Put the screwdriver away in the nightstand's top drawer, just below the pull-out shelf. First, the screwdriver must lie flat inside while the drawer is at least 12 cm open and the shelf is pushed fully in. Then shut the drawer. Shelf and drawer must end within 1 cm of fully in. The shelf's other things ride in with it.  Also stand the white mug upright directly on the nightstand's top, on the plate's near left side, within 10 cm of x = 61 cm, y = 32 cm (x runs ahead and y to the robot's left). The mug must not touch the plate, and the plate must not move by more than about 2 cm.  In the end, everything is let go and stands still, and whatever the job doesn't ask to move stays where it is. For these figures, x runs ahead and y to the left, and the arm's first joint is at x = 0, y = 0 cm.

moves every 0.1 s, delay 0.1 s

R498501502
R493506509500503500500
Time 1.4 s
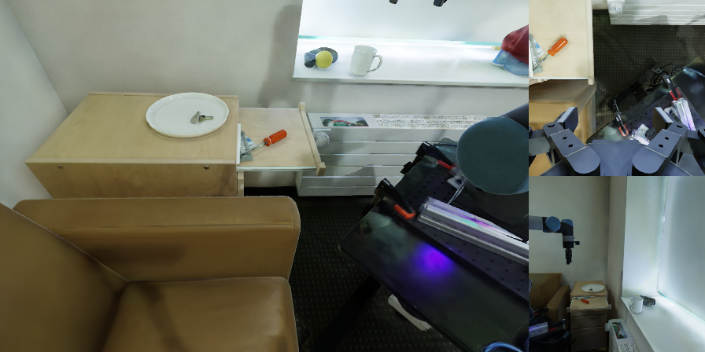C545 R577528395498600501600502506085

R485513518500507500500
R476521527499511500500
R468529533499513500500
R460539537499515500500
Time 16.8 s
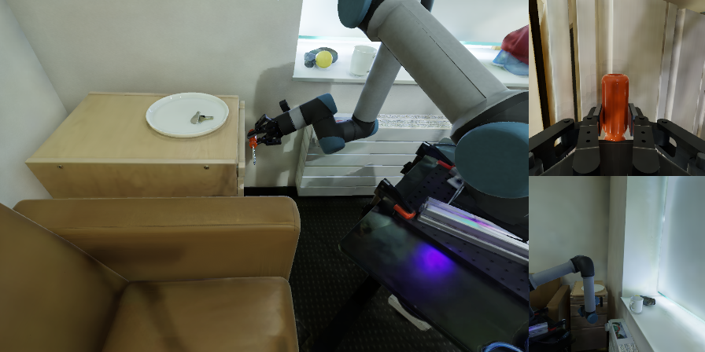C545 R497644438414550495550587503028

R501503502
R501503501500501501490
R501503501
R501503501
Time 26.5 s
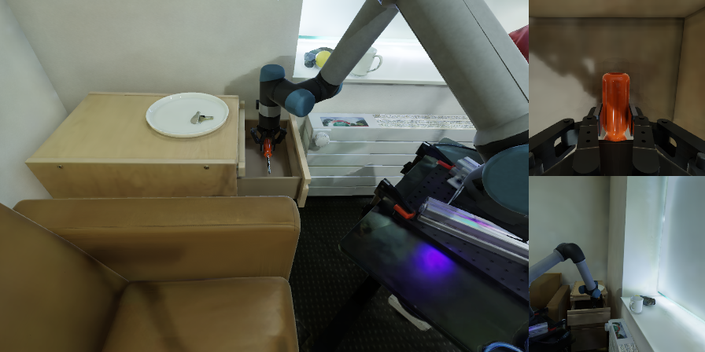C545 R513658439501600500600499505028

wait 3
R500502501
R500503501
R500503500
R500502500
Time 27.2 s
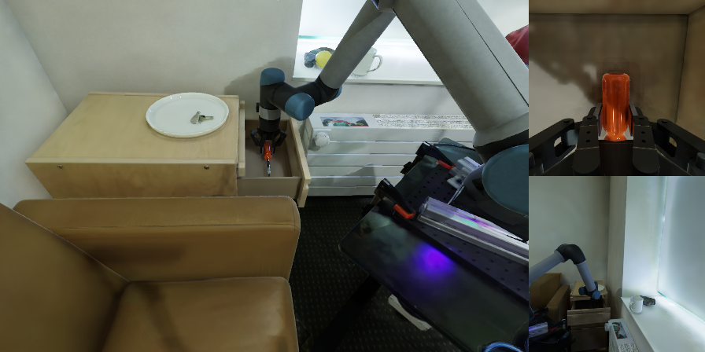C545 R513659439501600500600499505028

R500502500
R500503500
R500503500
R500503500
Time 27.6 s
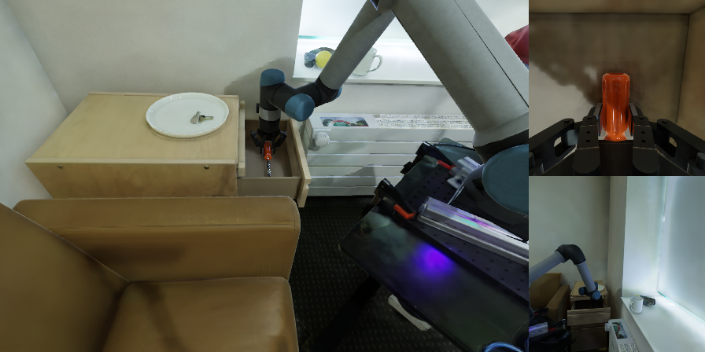C545 R513660439501600500600499505028

R500502500
R500503500
R500503500
R500503500
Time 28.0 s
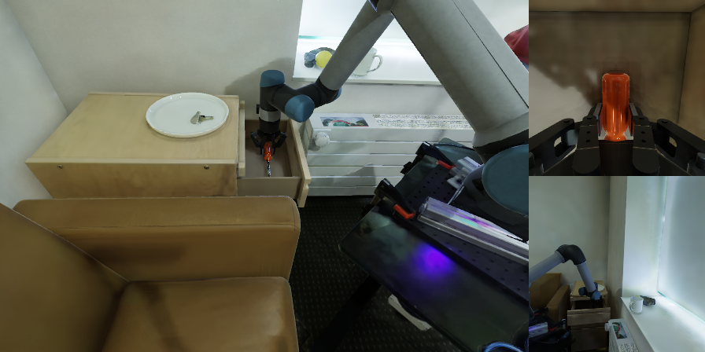C545 R513661439501600500600499505028

R500502501
R500502501
R500502501
R500503500
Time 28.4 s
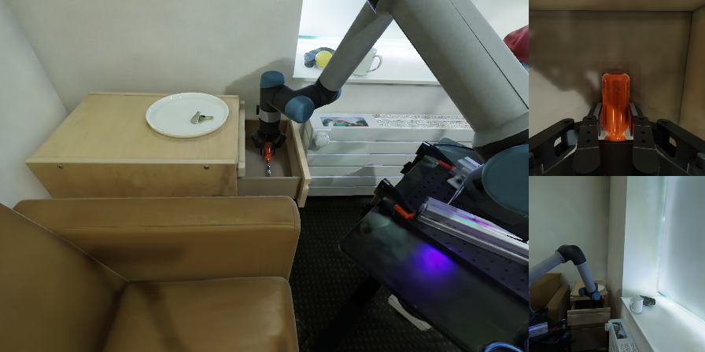C545 R513661439501600500600499505028

R500503500
R500502500
R500500500
hold
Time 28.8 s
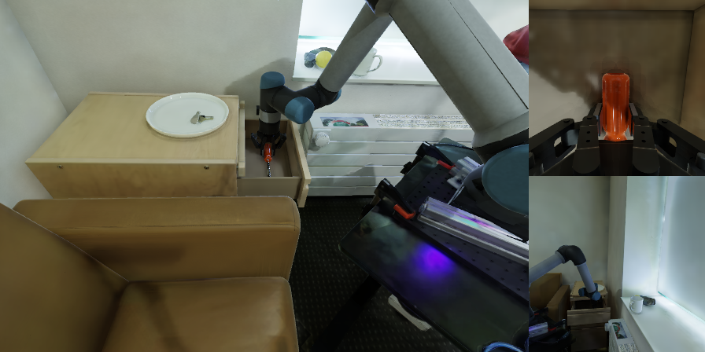C545 R513662439501600500600499505028

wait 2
R500499500
hold
R500499500500500500514
R500499500500500500514
R500499500500500500514
R500499500500500500509
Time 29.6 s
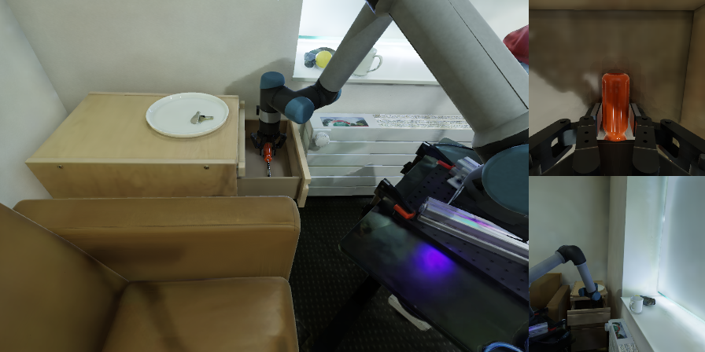C545 R513662439501600500600499505037

hold
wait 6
R500476500
R500452500
R500434500
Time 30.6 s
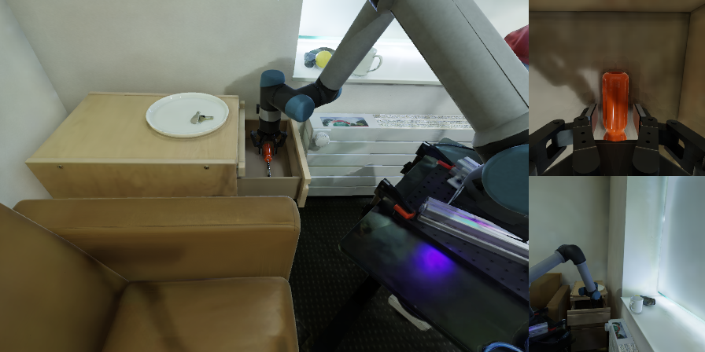C545 R513657439501600500600499505042

R500435500
R509441501500500505500
R519447501500500510500
R533455502499500516500
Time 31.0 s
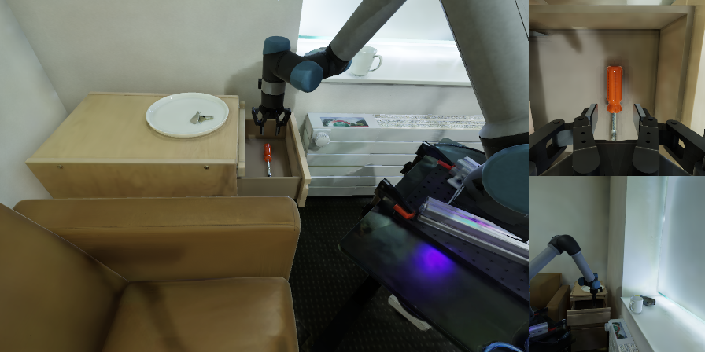C545 R515634439498600500600502505042

R539459502499500520500
R544462503499500522500
R544462503499500523500
R544462504499500522500
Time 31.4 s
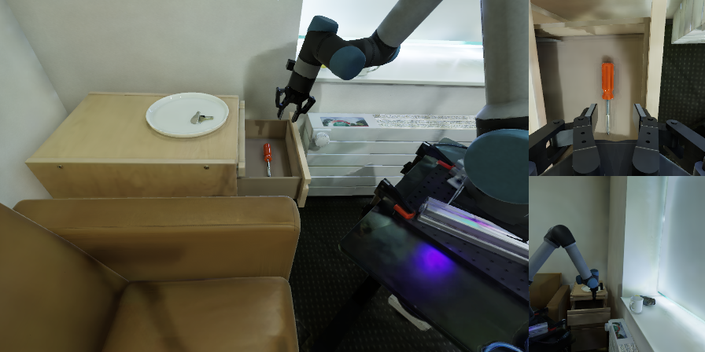C545 R529620439473596498596527504042

R544462504499500522500
R527476503500500514500
R511490501500500506500
hold
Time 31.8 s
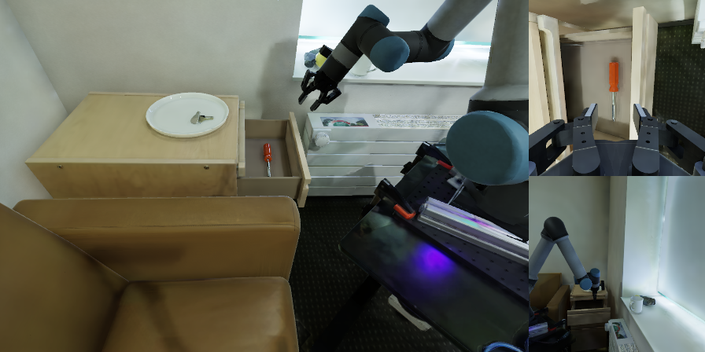C545 R542608441452588498588548504042

hold
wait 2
R501510502
R507534506500500501500
R514564507
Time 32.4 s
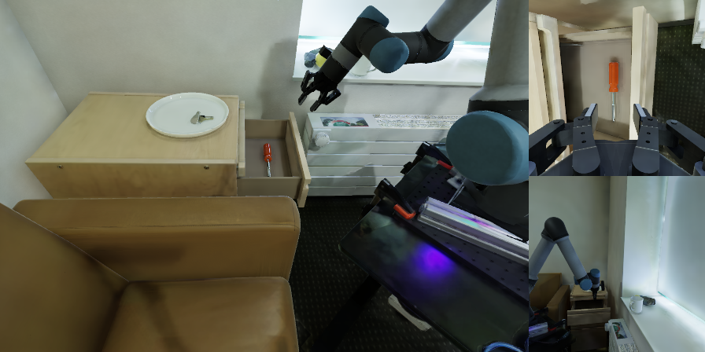C545 R543610441452588498588548504042

R519582504500500502500
R519580497
R515557495
R508528496
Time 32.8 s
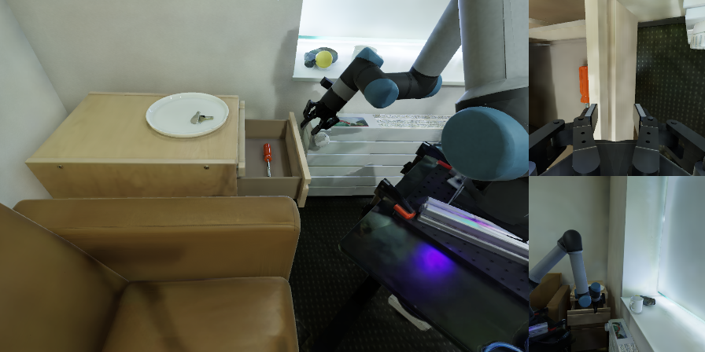C545 R549636442451587498587549504042

R503508499
hold
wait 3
R494500499
R488500499
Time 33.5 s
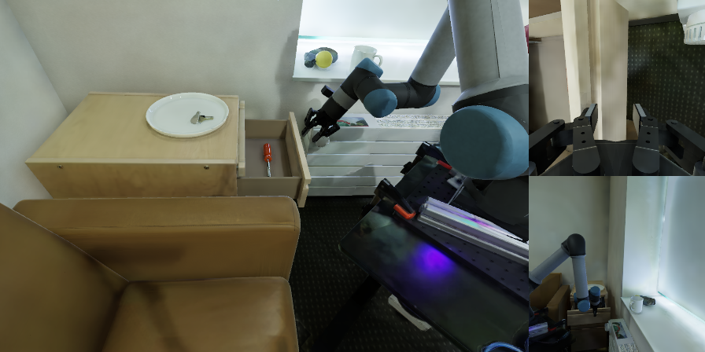C545 R550641441451587498587549504042

R483500499
R483500500
R483500499
R483500499
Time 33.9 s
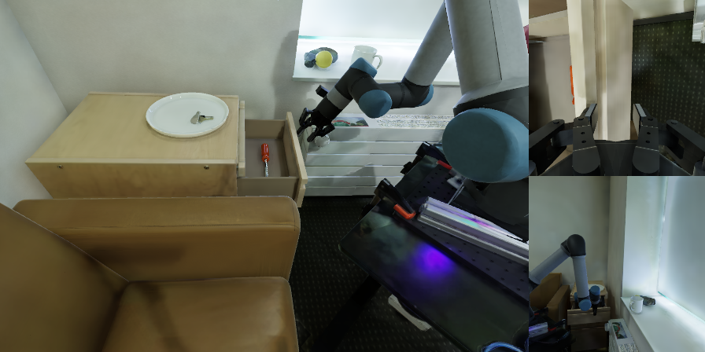C545 R545641441451587497587549504042

R484500499
R484500499
R484500499
R483500499
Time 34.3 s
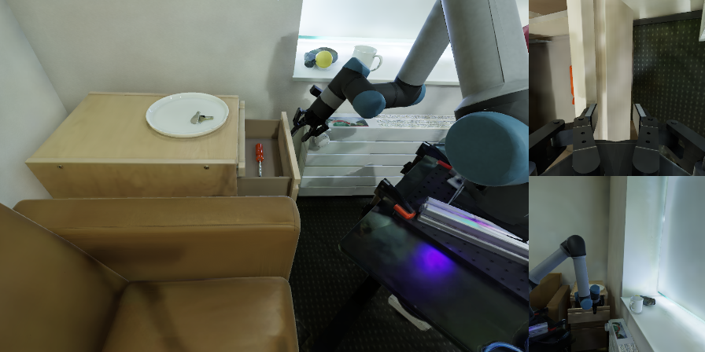C545 R539641440451587497587549504042

R482500499
R482500499
R482500499
R484500499
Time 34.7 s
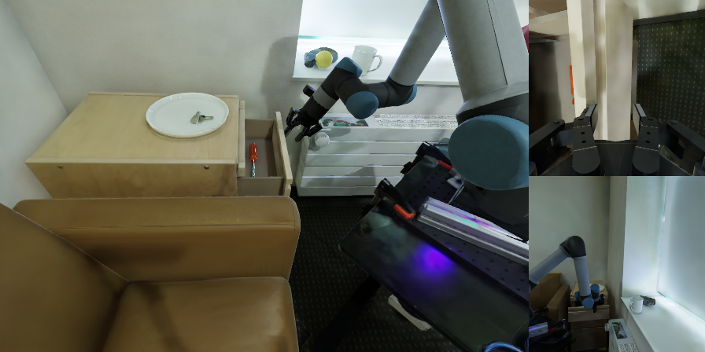C545 R533641440451587497587549504042

R484500499
R484500499
R482500499
R482500499
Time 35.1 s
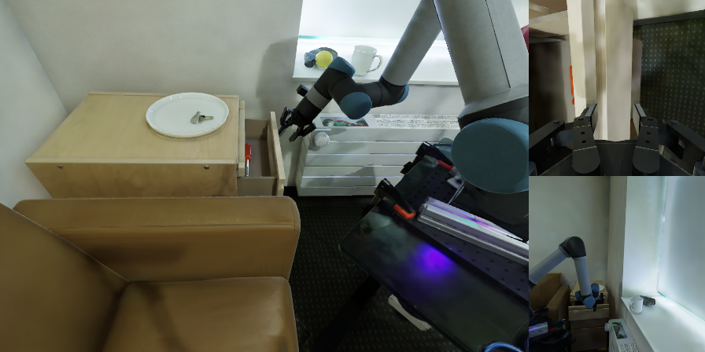C545 R527641440451587498587549504042

R482500499
R483500499
R484500499
R484500499
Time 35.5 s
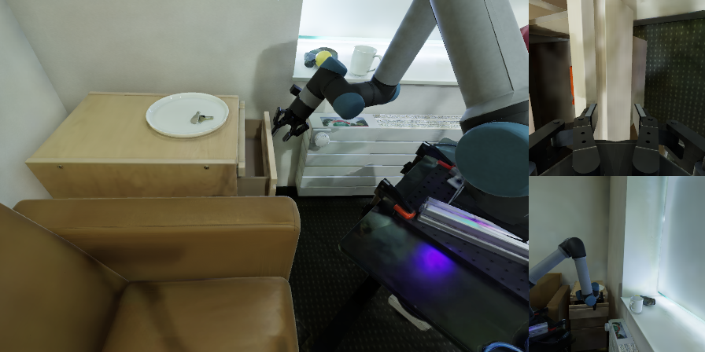C545 R521641440451587498587549504042

R484500499
R483500499
R483500499
R482500499
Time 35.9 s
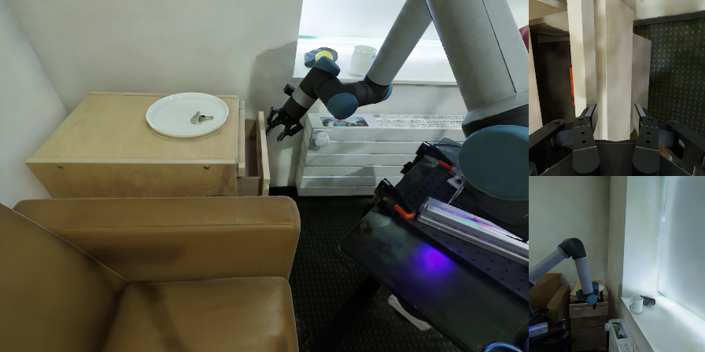C545 R516641439451587498587549504042

R482500499
R484500499
R484500499
R484500499
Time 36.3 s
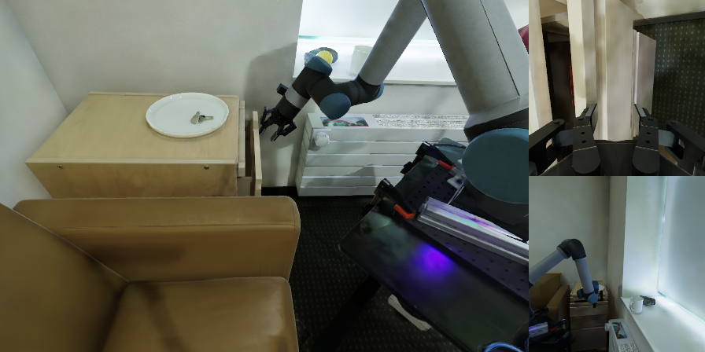C545 R510641439451587498587549504042

R482500498
R483500498
R482500498
R482500498
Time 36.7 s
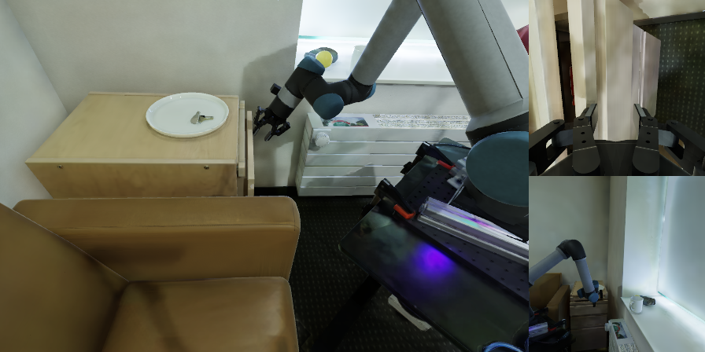C545 R504640439451587498587549504042

R484500499
R487500499
R489500499
R491501499
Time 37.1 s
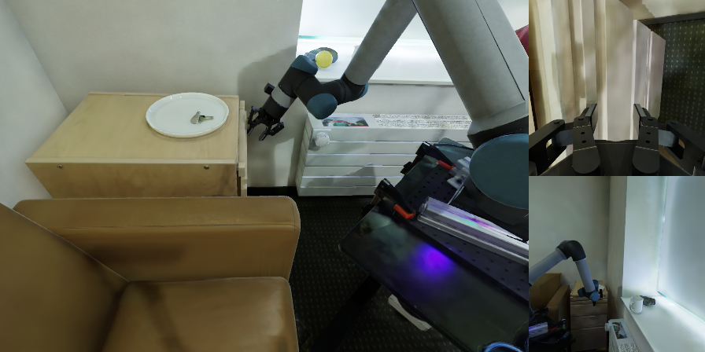C545 R499640439451587498587549504042

R493501499
R496500499
R497500498
R497500498
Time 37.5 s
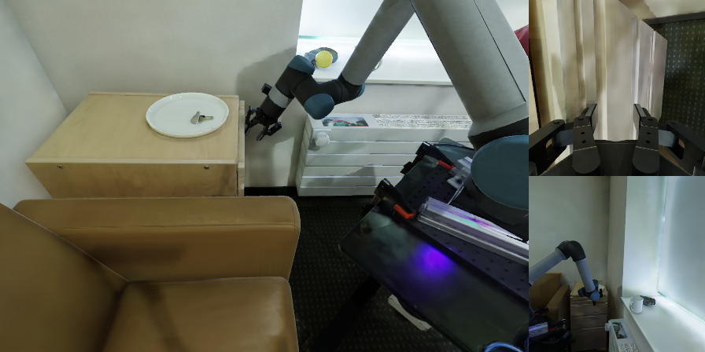C545 R497641439451587498587549504042

R497500499
R512482503500499497500
R527464507500499494500
R538449510501499491500
R538448511501500491500
R538448511501500491500
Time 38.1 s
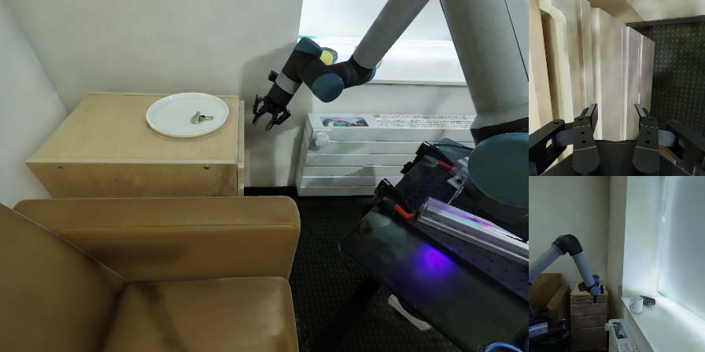C545 R507628441457590497590543505042

R539448512501500491500
R539449511501500491500
R540448511501500491500
R540449511500500491500
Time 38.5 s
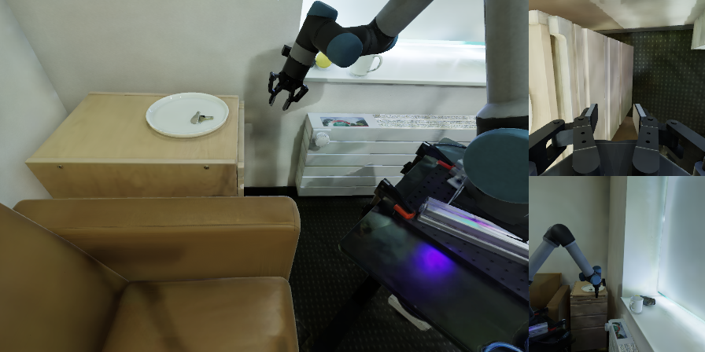C545 R521610445468595498595532505042

R540449511501500491500
R539449511501500491500
R539447511501500491500
R525465508501500494500
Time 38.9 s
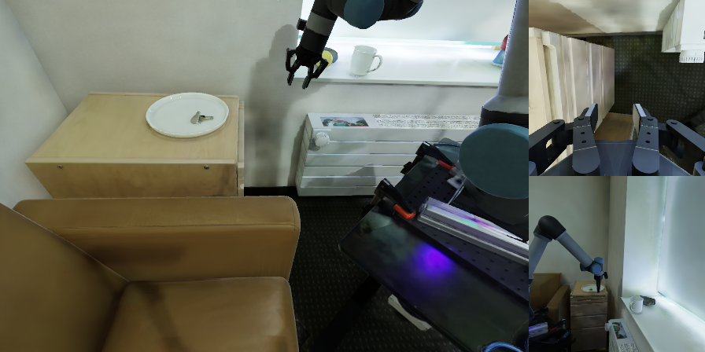C545 R535592449479598498598521505042

R511484504501500497500
R500498501
hold
hold
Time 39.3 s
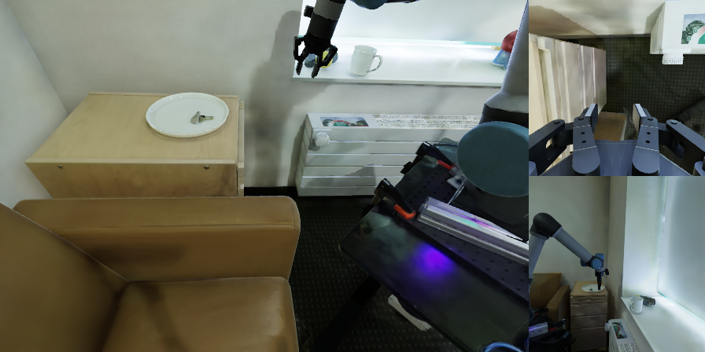C545 R540586451483598499598517505042

R509497515501500498500
R534492554502501495500
R572486600502501490500
R609481627502501486500
R580487584501500490500
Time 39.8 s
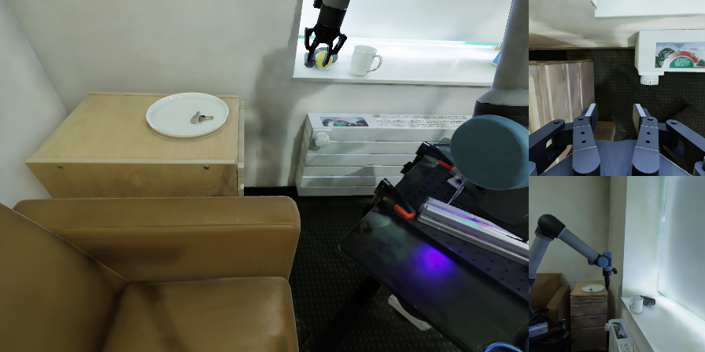C545 R556583474491600501599509505042

R588486575500500490500
R590486564498500491500
R594485565498500491500
R546494527499500496500
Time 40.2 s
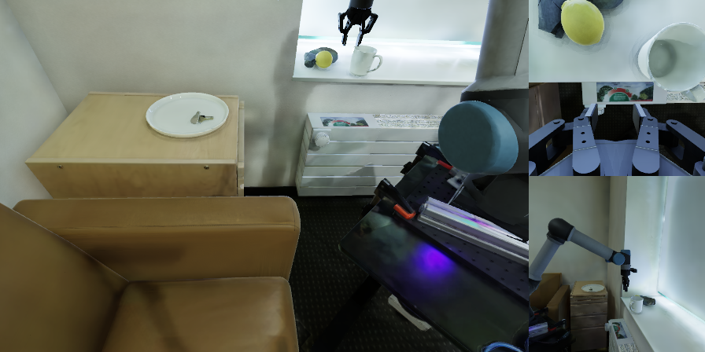C545 R590577503504600501600496505042

R512499506
hold
hold
hold
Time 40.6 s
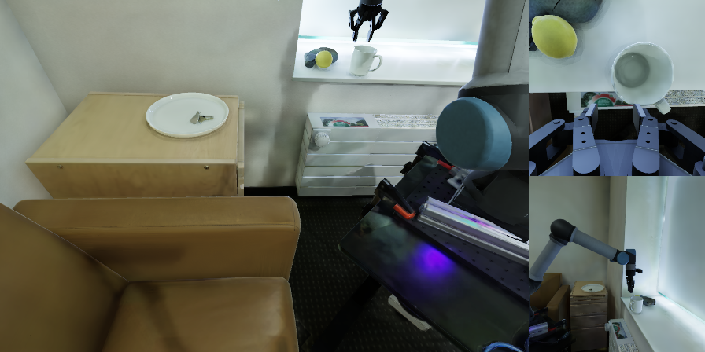C545 R597576507506600500600494505042

R500503505
R500507510
R499510514
R500508510
R499508510
R499509511
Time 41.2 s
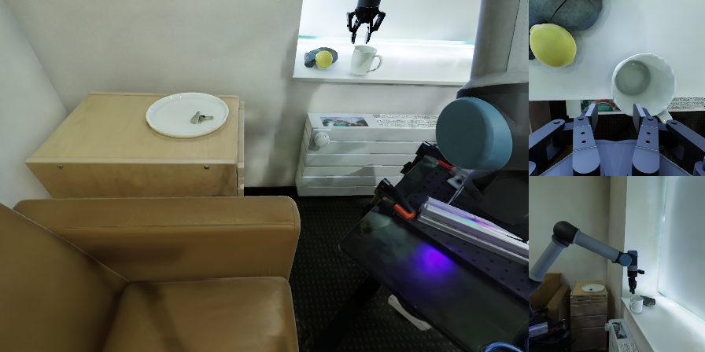C545 R597579511506600500600494505042

R499511514
R499509510
R499511507500500500492
R499513505500500500492
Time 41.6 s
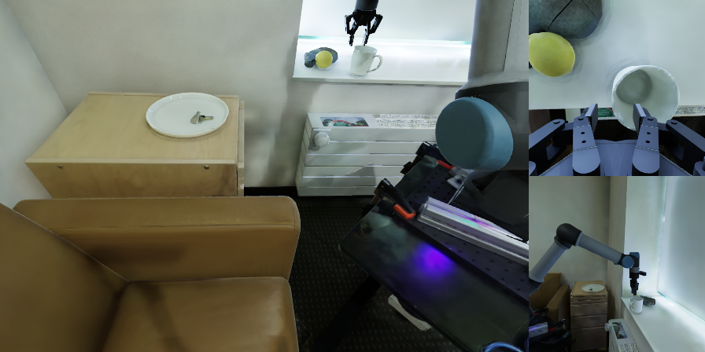C545 R597582515506600500600494505042

R499517505500500500493
R499513504
R499513503
R500514501
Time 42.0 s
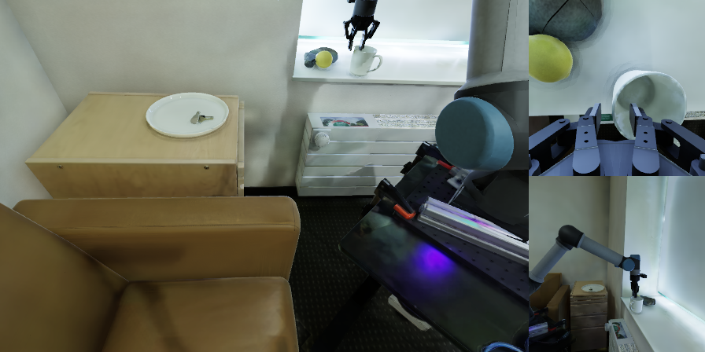C545 R597587516506600500600494505034

R500518500
R499515500
R499509500
R499504499
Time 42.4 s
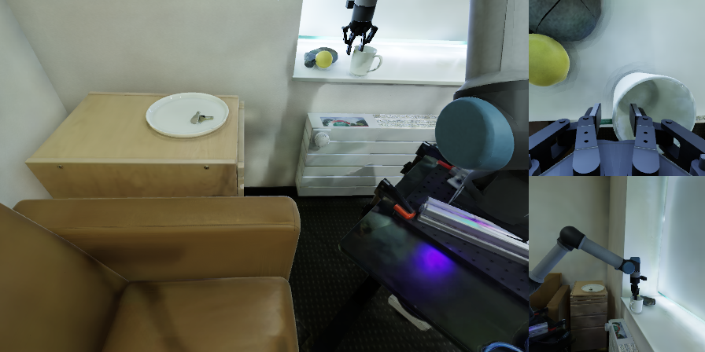C545 R597591516506600500600494505034

R500502499499500500466
R500502499499500500466
R499502500500500500467
R499502500500500500482
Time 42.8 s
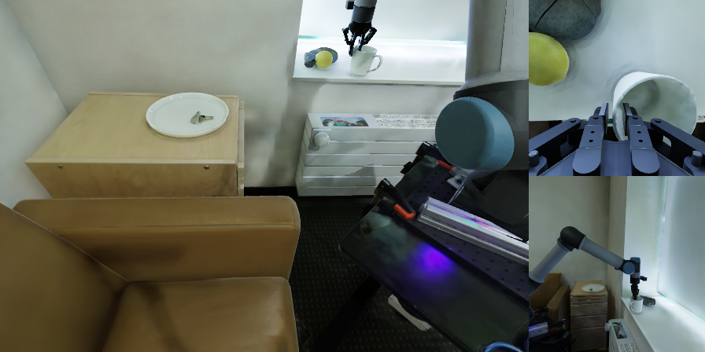C545 R597591516506600500600494505012

R500501499500500500494
R500501498499500500494
R500500499499500500494
hold
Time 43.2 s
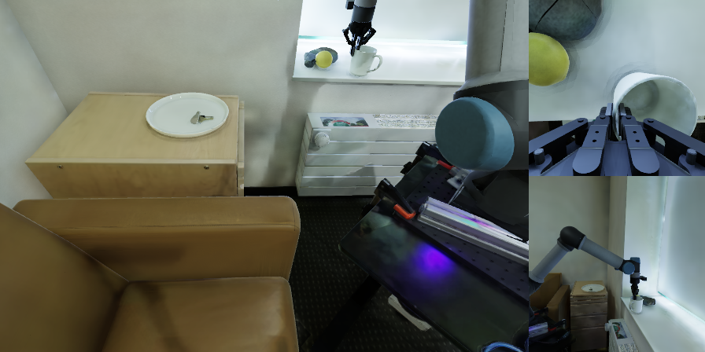C545 R596591516506600500600494505006

hold
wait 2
R500479499
R500458498
R500447485
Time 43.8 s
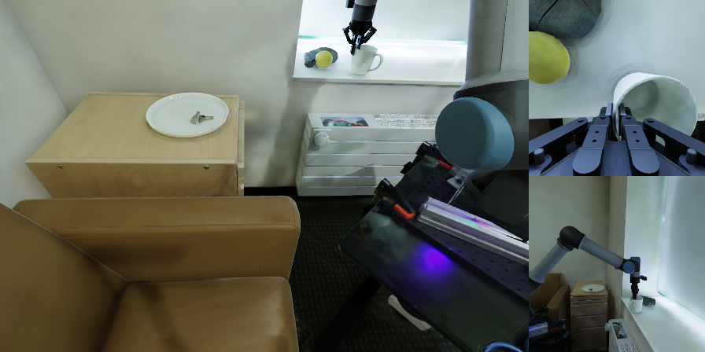C545 R596588516506600499600494505006

R501451472
R502457459
R502460456
R502463454
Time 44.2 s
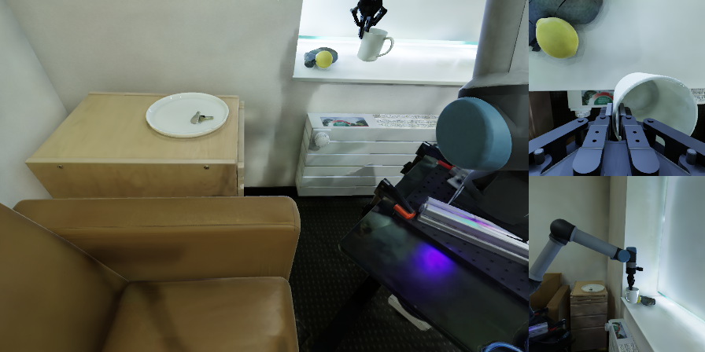C545 R597571505506600499600494505006

R502463453
R502463453
R502463453
R501476470
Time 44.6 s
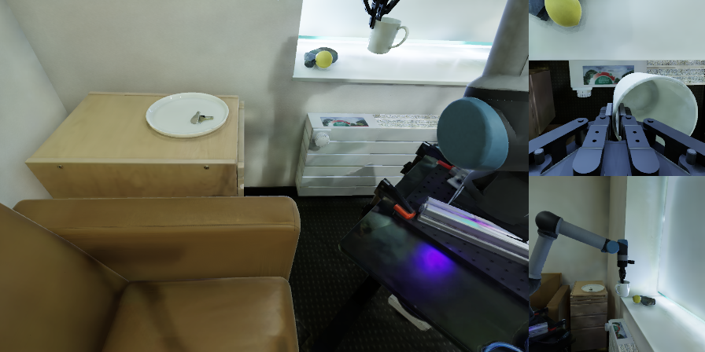C545 R598558489506600499600494505006

R500489486
hold
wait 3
R493501500
R473505499
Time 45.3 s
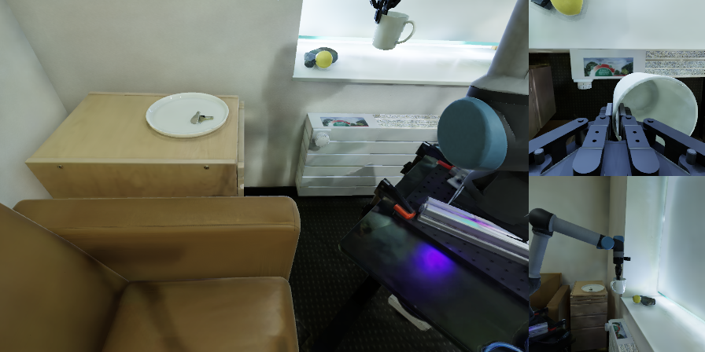C545 R598554483506600500600494505006

R444512497
R414518492
R390524483
R370529469
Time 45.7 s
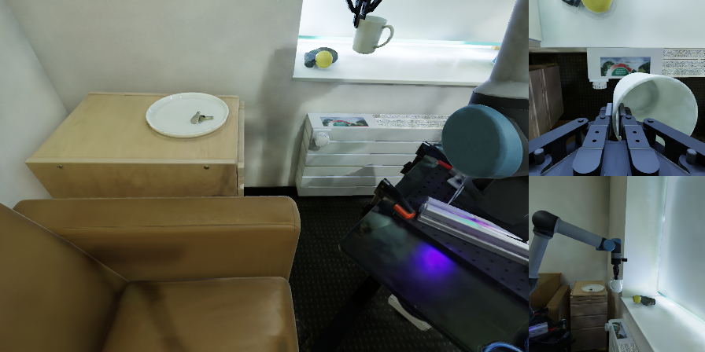C545 R576558481506600499600494505006

R357535453
R406524465
R404526453
R393531435
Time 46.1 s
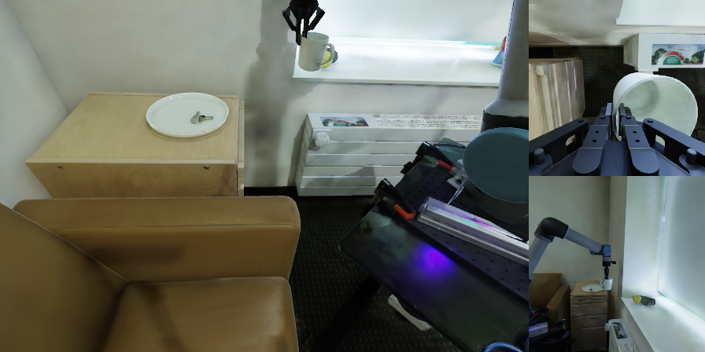C545 R533568467506600499600494505006

R405527441
R413528432
R411531417
R422528426
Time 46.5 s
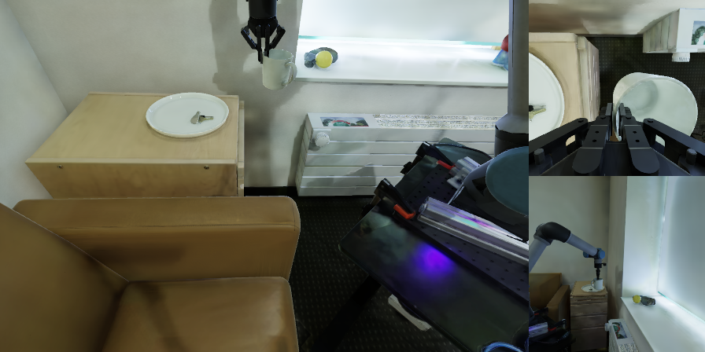C545 R500578443506600500600494505006

R435526426
R440526421
R429533399
R450525420
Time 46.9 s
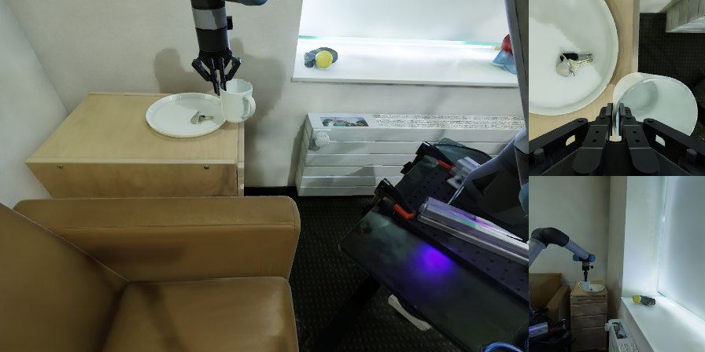C545 R473589412506600500600494505006

R471517450
R487508478
R496503496
R498501501
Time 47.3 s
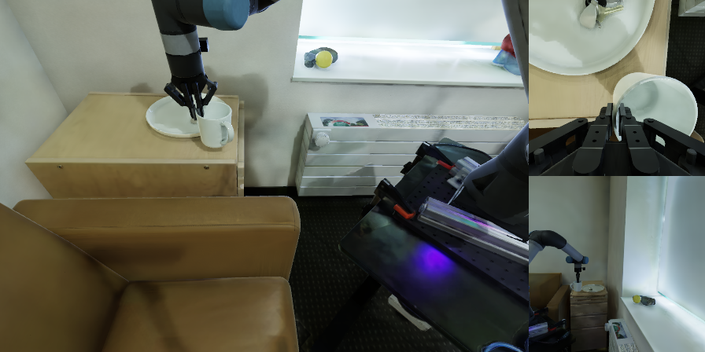C545 R463594395506600500600494505006

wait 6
R500504500
R500508500
R500507500
R501508500
R501510499
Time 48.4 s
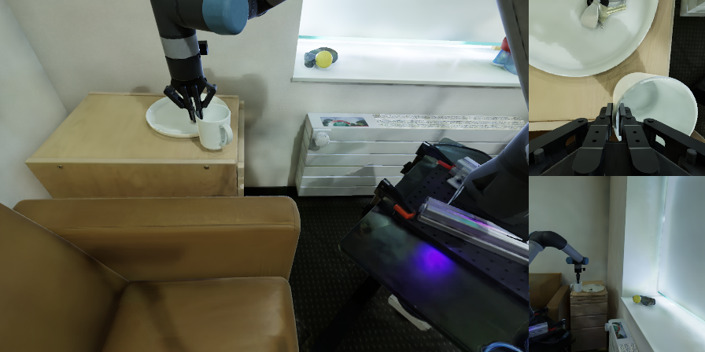C545 R462596395506600500600494505006

R501509499
R501506499
R502504499
R502505499
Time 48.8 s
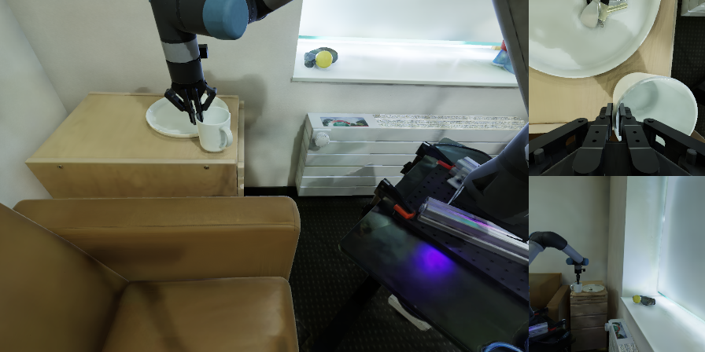C545 R462598395506600500600494505006

R502505499
R502506499
R502506499
R502506499
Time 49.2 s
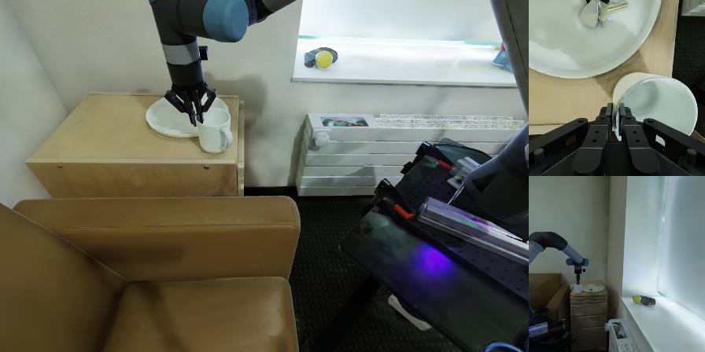C545 R462599395506600500600494505006

R502505499
R502506499
R503507499
R503508499
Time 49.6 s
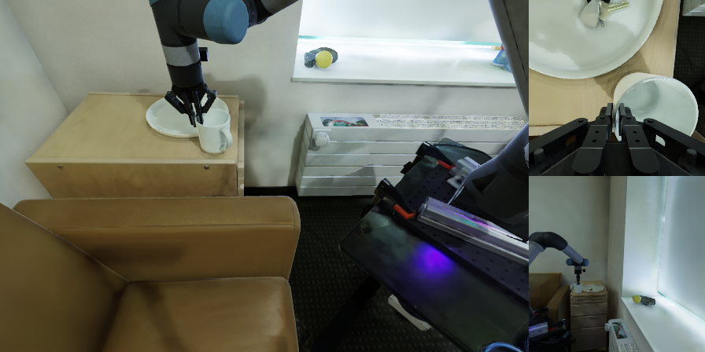C545 R462600395505600500600495505007

R500500500500500500494
hold
hold
R502503499
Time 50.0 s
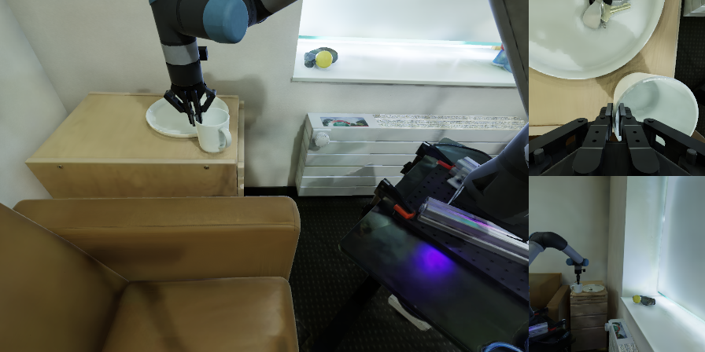C545 R461599395505600500600495505007

R502501499
hold
R501499500500500500530
R500499500500500500530
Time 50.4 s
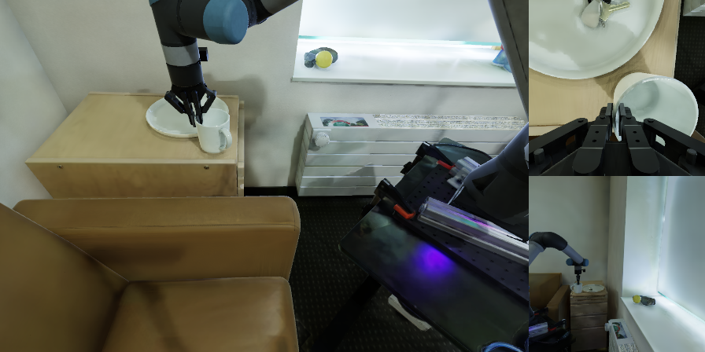C545 R462600395505600500600495505007

R500499500500500500530
R500499500500500500518
R501499500500500500506
hold
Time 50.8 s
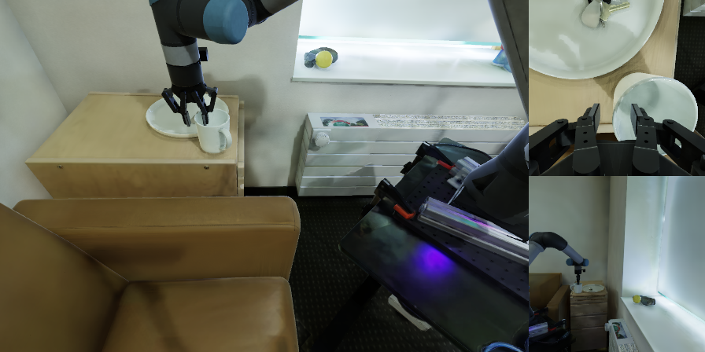C545 R462600395505600500600495505036

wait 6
R500480500
R500460500
R499445500
R499444500
